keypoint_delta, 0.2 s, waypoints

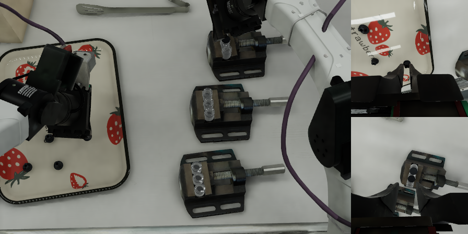R 117 756 491, -24 89 39, 93 10 35, 40. L -171 794 282, 17 94 31, 98 -14 -10, 10. Camera 857, 1 93 37, 100 -2 0

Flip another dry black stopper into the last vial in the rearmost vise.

R513481481447463497449498493 L487473507546479501569486499
